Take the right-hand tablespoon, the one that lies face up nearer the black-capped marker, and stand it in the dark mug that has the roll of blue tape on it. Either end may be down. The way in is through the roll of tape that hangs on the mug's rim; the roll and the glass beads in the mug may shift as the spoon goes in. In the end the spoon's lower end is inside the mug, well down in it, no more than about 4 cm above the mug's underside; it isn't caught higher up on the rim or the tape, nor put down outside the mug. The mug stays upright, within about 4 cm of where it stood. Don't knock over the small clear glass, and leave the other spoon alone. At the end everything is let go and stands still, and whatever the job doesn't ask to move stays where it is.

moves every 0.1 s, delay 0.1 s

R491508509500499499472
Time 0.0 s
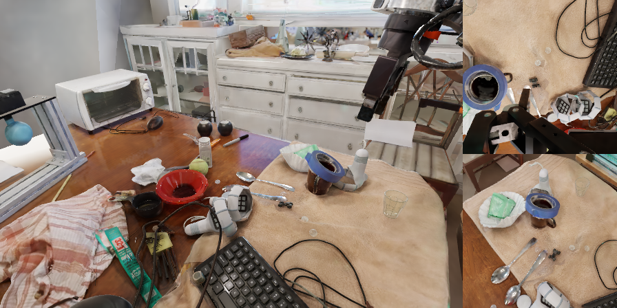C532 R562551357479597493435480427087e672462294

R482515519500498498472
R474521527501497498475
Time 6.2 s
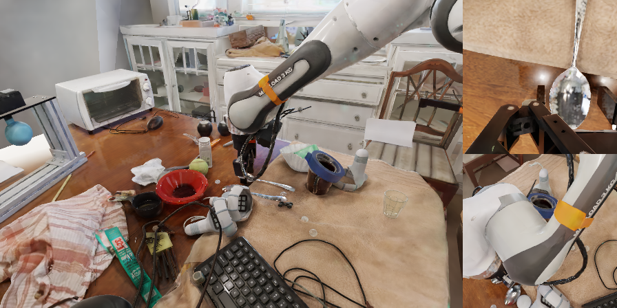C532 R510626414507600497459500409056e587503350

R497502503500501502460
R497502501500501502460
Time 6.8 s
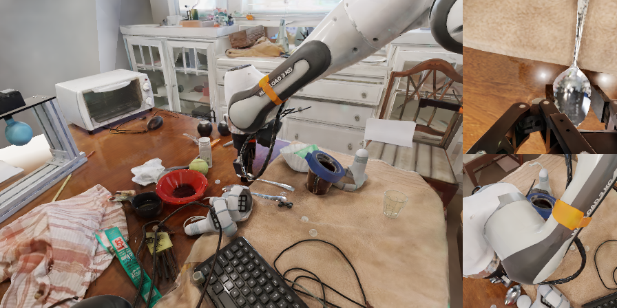C532 R509626416505600498459500409043e587503350

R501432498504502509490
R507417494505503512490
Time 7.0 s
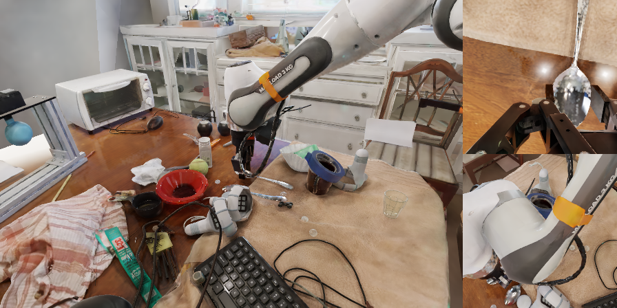C532 R506619418501600501459501409036e589500349

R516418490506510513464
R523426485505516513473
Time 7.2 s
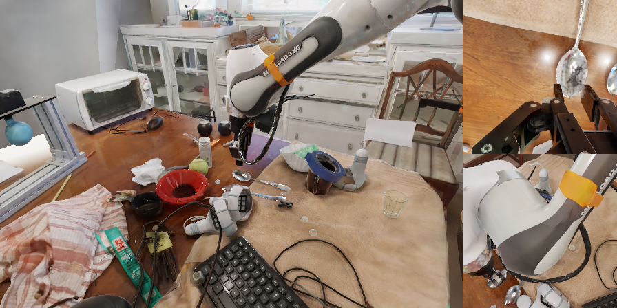C532 R504607420494600506457502410017e593492346

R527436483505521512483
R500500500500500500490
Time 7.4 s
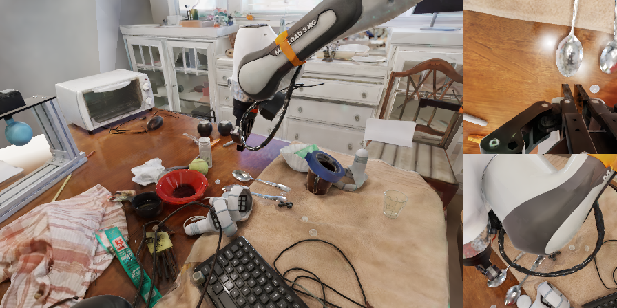C532 R505596420487599510450502414000e597485344

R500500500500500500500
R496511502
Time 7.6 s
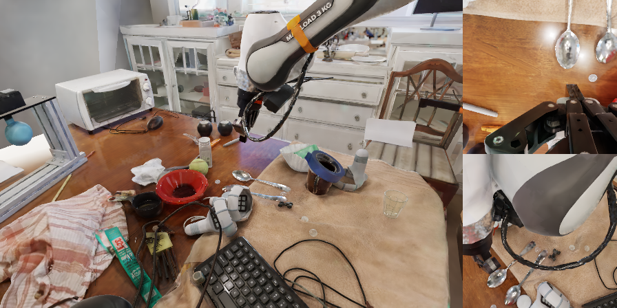C532 R506594420486598511449502414000e599483342

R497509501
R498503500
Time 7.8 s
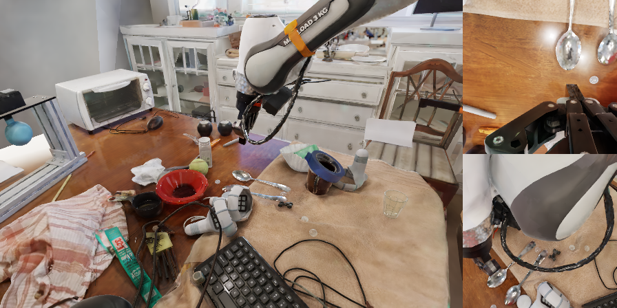C532 R506596420487599511449502414000e598484343

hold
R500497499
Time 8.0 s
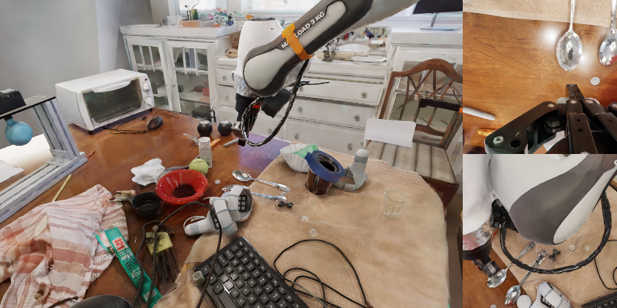C532 R505597420487599511450503414000e598485343

R501497499
R502498498
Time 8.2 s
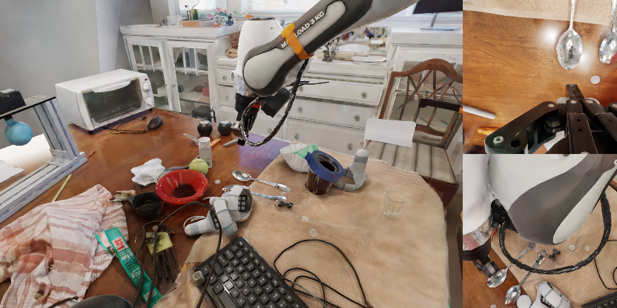C532 R505596421486598511450503414000e598485343

R502499498
R502499497
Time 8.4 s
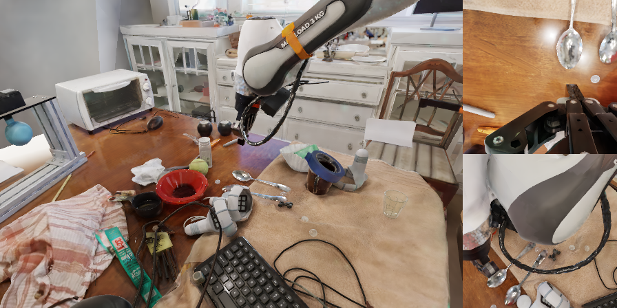C532 R505596421486598511450502414000e598485343

R502499497
R502499497
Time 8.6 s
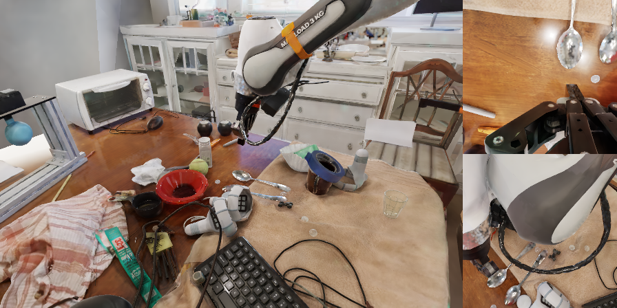C532 R505596421486598511450502414000e597485343

R502499498
R502499499
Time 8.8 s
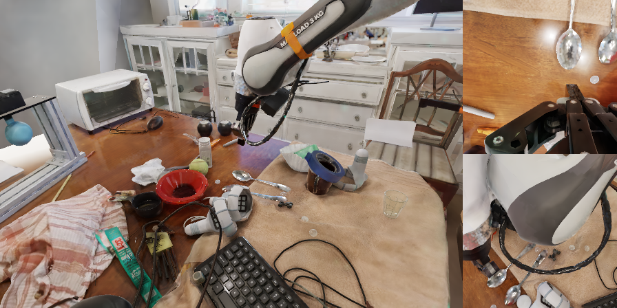C532 R505597420487599510450502414000e597485343

R502499499
hold
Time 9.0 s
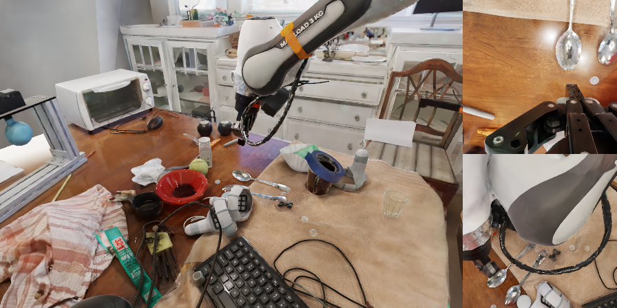C532 R505597420487599510450502414000e597485343

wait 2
R501514497498499497540
R501529495496498495540
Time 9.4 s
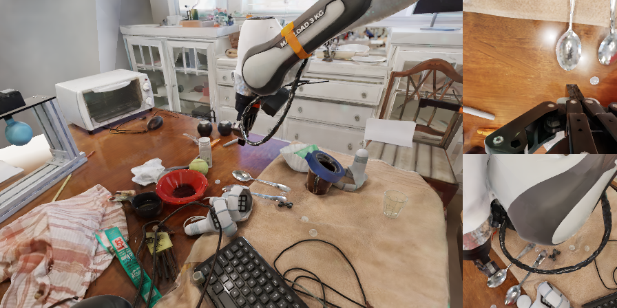C532 R506597420488599510450502413002e597485343

R499534496496498494540
R495542497495498493540
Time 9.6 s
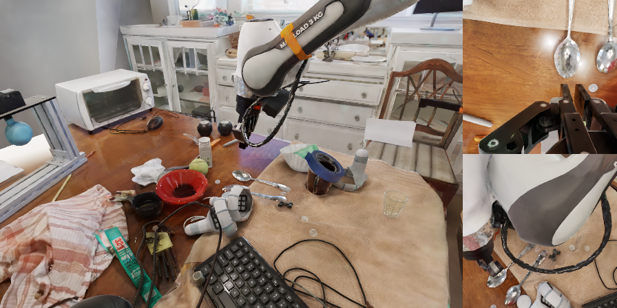C532 R507600418491599507451502413021e596486343

R492543499495498493539
R491541500495497493530
